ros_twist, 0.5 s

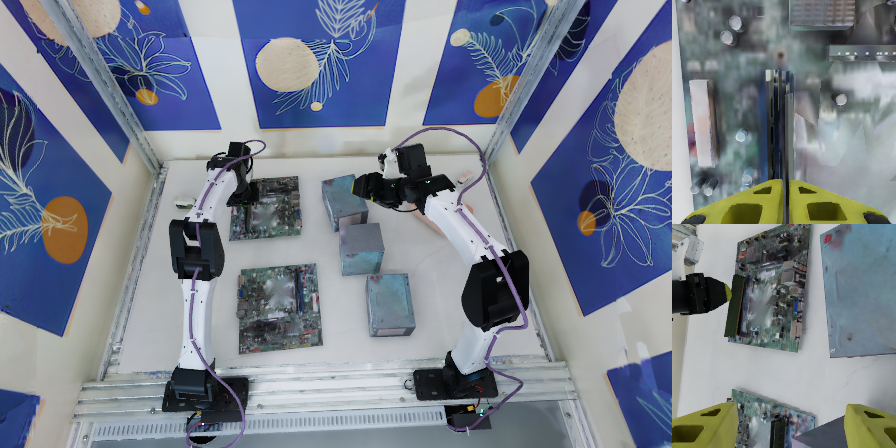R 442 -93 227, 42 65 -64, 12 -73 -67, 46. L 541 246 59, 25 2 -97, 5 -100 0, 1. Camera -131 5 1002, 53 -3 -85, -4 -100 1

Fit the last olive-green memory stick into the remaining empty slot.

right_twist: {linear: {x: 0.000, y: 0.000, z: 0.000}, angular: {x: 0.00, y: 0.00, z: 0.00}}
right_gripper: {position: 0.046}
left_twist: {linear: {x: 0.001, y: -0.004, z: 0.006}, angular: {x: 0.03, y: -0.02, z: -0.01}}
left_gripper: {position: 0.000}
